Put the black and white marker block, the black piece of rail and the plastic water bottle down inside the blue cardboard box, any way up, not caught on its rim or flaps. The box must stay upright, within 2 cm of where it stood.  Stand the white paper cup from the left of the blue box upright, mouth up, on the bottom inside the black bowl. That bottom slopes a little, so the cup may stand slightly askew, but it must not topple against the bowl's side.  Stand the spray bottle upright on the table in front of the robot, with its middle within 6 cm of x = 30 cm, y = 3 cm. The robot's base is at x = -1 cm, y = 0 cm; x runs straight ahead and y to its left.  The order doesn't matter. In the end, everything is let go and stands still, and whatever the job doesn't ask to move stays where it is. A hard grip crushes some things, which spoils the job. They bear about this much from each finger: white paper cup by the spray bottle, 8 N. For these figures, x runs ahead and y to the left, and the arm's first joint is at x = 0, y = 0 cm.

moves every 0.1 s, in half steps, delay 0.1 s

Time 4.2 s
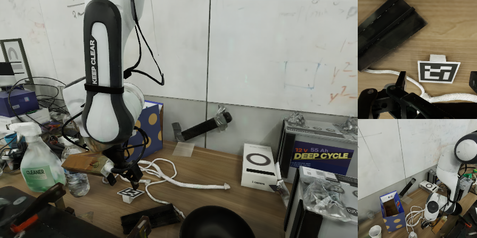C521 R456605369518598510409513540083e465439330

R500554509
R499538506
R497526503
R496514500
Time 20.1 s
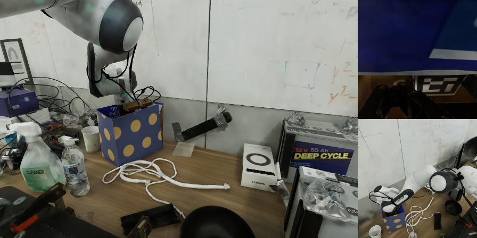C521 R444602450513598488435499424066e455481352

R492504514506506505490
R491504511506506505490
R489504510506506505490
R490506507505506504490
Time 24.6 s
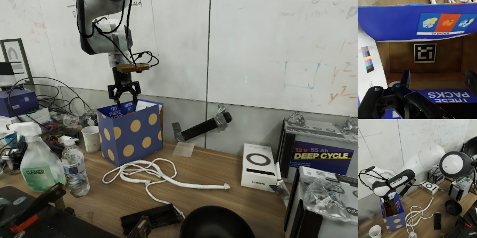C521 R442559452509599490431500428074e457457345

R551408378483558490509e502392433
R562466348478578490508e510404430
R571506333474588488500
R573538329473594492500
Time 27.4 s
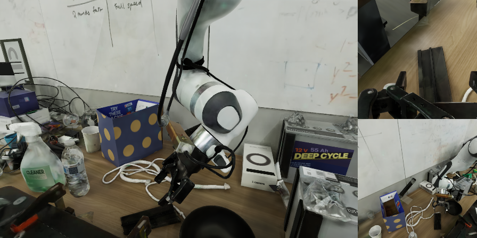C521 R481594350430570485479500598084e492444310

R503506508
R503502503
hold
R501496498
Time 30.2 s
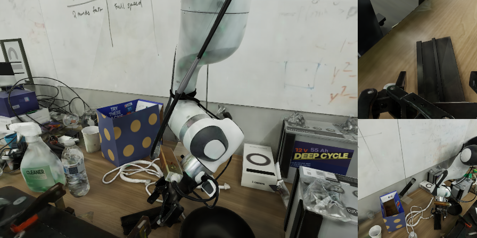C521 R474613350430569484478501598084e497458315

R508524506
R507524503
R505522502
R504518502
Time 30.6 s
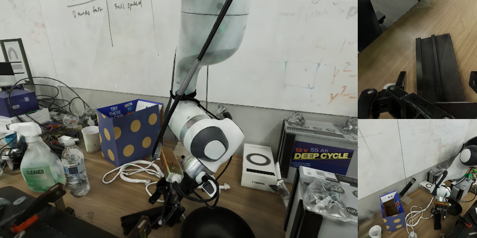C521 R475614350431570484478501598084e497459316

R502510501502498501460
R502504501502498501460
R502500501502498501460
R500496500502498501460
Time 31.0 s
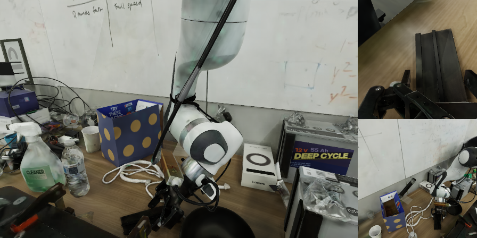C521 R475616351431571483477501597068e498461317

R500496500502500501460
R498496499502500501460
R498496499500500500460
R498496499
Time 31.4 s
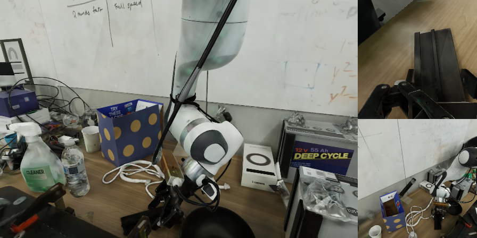C521 R475616351431571483477500597063e498461317

R498496499
R498496499
R498496499
R498496499
R498496499
R498496499
R498496499
R498496499
R498496499
R498496499
R498496499
R498496499
R498496499
R498496499
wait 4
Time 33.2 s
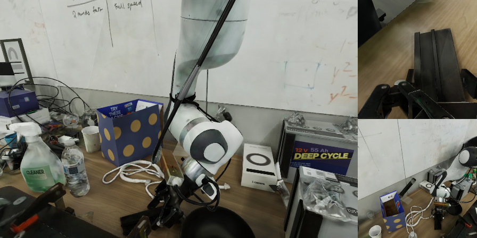C521 R475616350431571483477500597063e497460317

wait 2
R499476506
R497452512
R491416525504496500490
R484384535507490499490
R474360558517474492490
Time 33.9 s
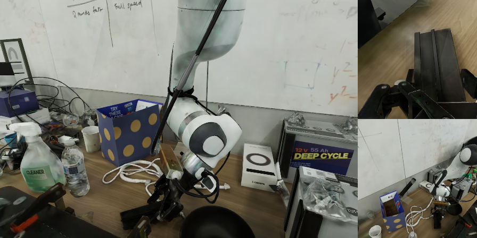C521 R475610353433572483475499597063e495455316

R466350575525460487490
R459348587535446481490
R457352590539434476490
R459358591541430472490
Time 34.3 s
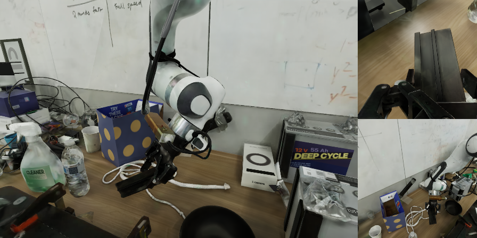C521 R470590367440578483457487589063e485440314

R464364594544428471490
R470368596544428470490
R474372600547428469490
R475372603549428469490
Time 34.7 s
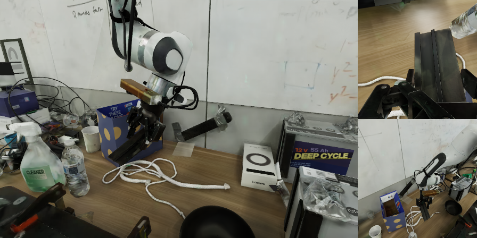C521 R462569383458589483426477563063e470426311

R476372606549430469490
R475372609548428471490
R476370612548428471490
R473372622550428472490
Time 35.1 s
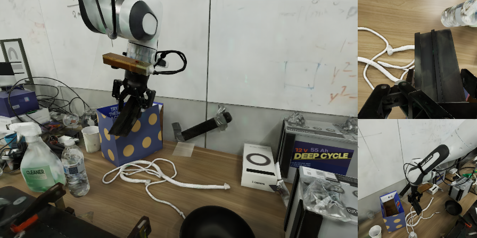C521 R456550399475597494406477527063e457418306

R473374633551426475490
R467384645553424480490
R465394655553422485490
R458424670555420494490
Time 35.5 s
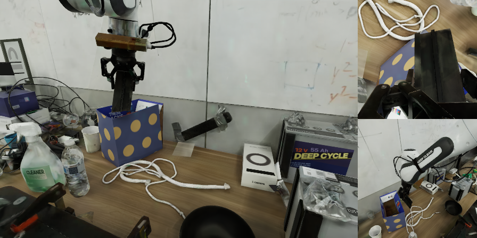C521 R449533417486598513402488485063e449415303

R453448681554418502490
R452496684549422513490e602582603
R453534685544426524490e627616628
R469576660532442526490
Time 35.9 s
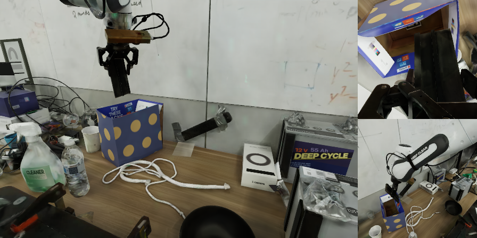C521 R440525436480593530416500445063e453418308

R483602635524456524490
R501618599515474516490
R511624573507486508490
R518624552504494502490
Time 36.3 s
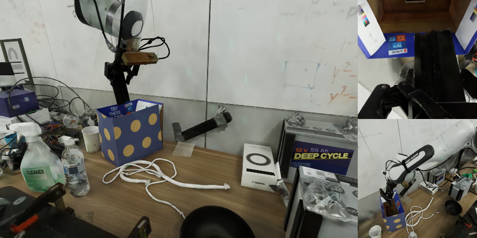C521 R436538449465588532431499428063e466432322

R519622540503496499490
R522620534502498496490
R525622531501500494490
R526622529497500492490
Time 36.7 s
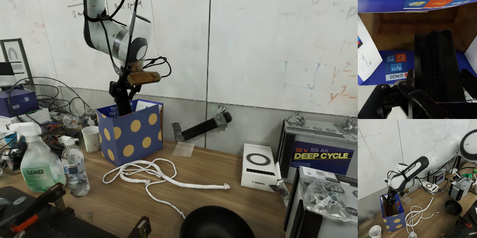C521 R438556450465589529433498426063e469442330

R525622527496500489490
R525614527491502485490
R523608526487504481490
R523602526479504473490
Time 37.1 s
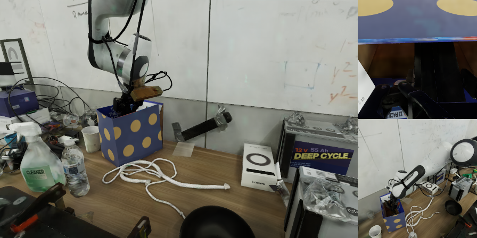C521 R440573449470592525434499425063e468449336

R521598522475504469490
R520588520471504467490
R522580519471506467490
R525574518472506465490
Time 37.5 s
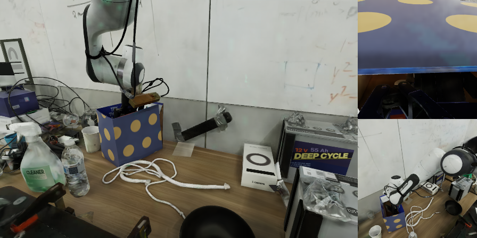C521 R441585448483598513435499424063e459455343

R528570517472506465490
R525554518480506476490
R521540521490506484490
R521530521493506490490
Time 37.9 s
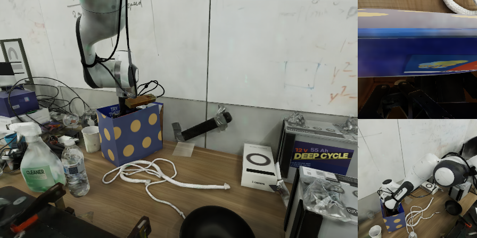C521 R442591448496600502434499425063e451460348

R524524515496506494490
R520522514496504494490
R517520512496504494490
R512518512498504495490
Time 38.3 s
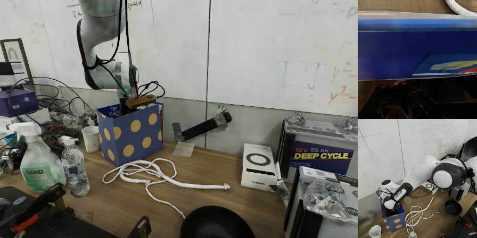C521 R443593449498600500434499425063e450463349

R507510514
R503502512501502498514
R501496507501500498511
R501494503500500500511
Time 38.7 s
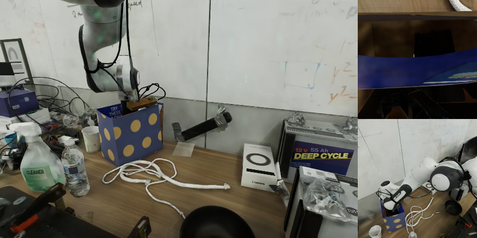C521 R444595450500600499433499426066e449466350

R501494498500500500506
R500498496
R501500494
R501500494
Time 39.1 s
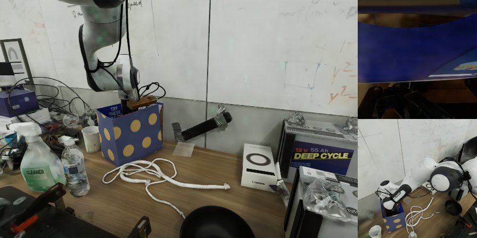C521 R444595451500600500433500426074e449466350

R501500494
R499500493
R498500495
R498500495
R498500495
R498498495
R499498497
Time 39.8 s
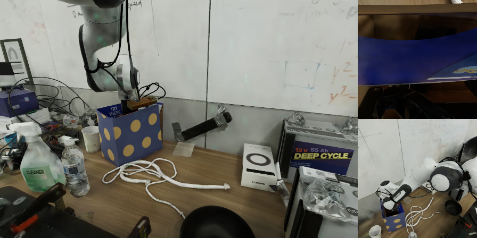C521 R445595451500600499433500426074e449466350

R499496497
R500496500
R500496500
R500496500
R500496500
R500496500
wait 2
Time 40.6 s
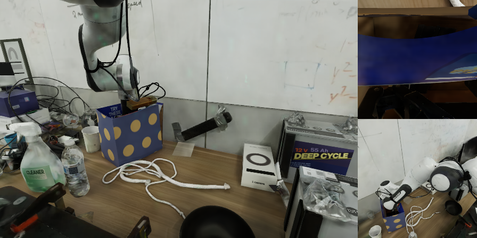C521 R444595450500600499433500426074e449466350

hold
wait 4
R494476504
R490452507
R485412509
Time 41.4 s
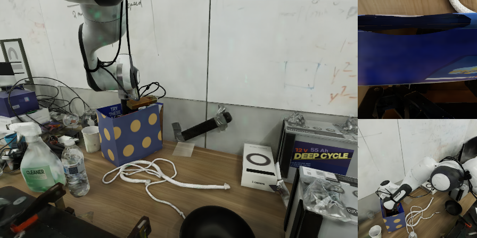C521 R445594451500600500433500426074e449464350

R481382509
R482356501
R484342493
R488332483
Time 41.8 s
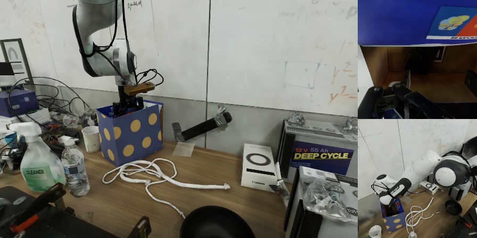C521 R443577454501600502433502426074e448456347

R490326474495500502500
R476350432495490502481
R460376394495482502481
R445428350493472501483
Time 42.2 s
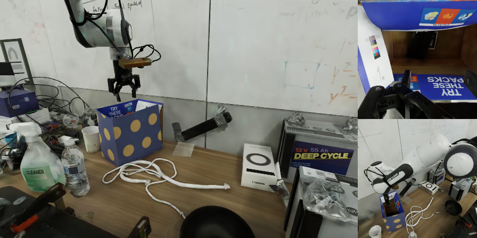C521 R440552453500600503434502425068e447443339

R436468322493464501492
R434494312496462500500
R434504310499460502500
R438502312500460500500
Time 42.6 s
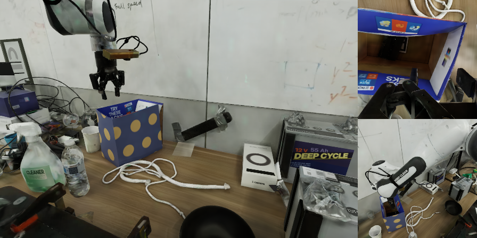C521 R430547431500600499445499416055e445427325

R441498315502460501500
R443494325504462500500
R446490333504462500500
R453488356504466500500
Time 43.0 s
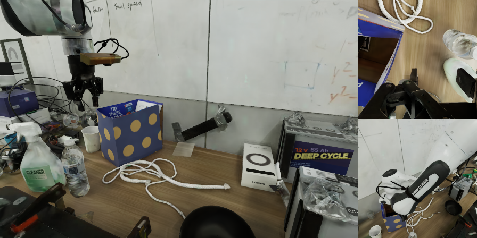C521 R419549404499600498462497408055e439417310

R461486377505468498500
R473484415507476499500
R480484443506480501500
R486482474506486501500
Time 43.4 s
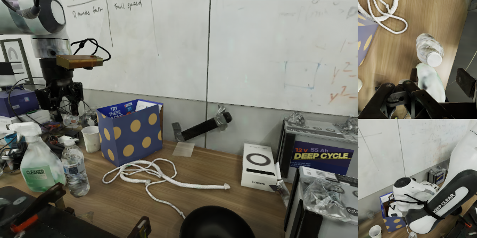C521 R413550384501600497473497404055e432411296

R488482497505488502500
R486484511505492502500
R485486519505492504500
R482486520505492504500
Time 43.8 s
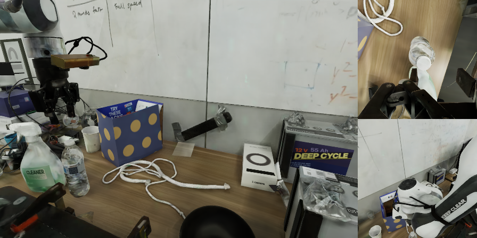C521 R413550379502600498476498403055e430410291

R482486520505492504500
R484488517503494503500
R487490514
R492492512
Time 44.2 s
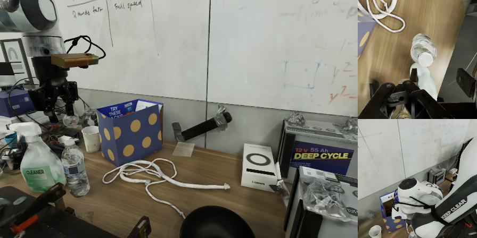C521 R412549381501600500478500402055e430410290

R497496507
hold
hold
hold
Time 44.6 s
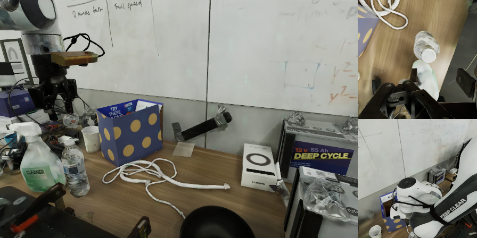C521 R411548382500600501479501402055e430410290

hold
hold
hold
hold
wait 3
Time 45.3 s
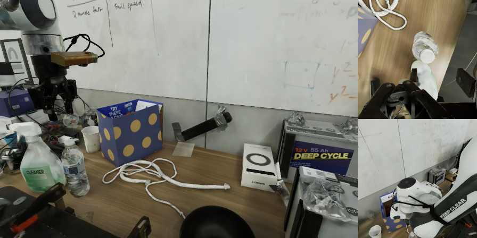C521 R411548382500600500479500402055e430410290

hold
hold
hold
hold
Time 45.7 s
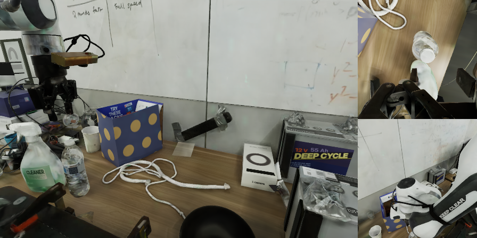C521 R411548382500600500479500402055e430410291

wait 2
R502518501
R501536503
R502562505
R502582510
R501588512
R498584510
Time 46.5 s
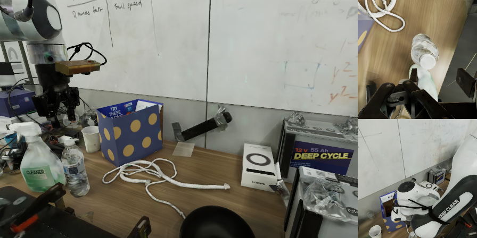C521 R412555381501600498480498402055e433411297

R493574510
R491562511505504502500
R488552512506502501500
R486546511506502501500
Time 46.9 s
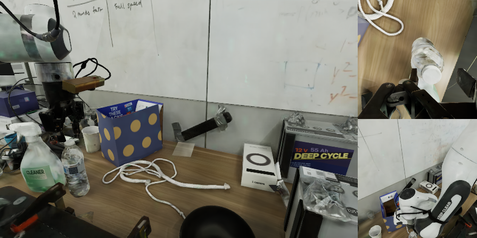C521 R413566381500600497479497402055e438415307

R484532510506502501500
R482520510506502501500
R485508509506502501500
R485502509506500501500
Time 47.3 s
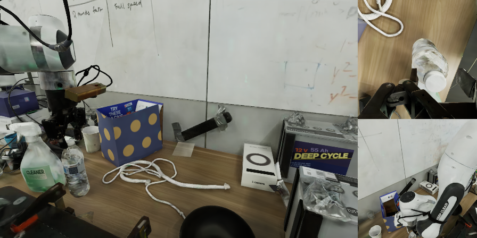C521 R413570382500600497479497402055e440418312

R488500508507500499500
R487500505507500499500
R489502504
R494502499
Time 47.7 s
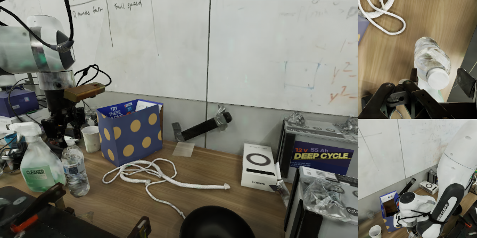C521 R412570383500600499479499402055e439418313

R499502497502500501460
R502502496500500500460
R502500495500500500460
R502500495500500500460
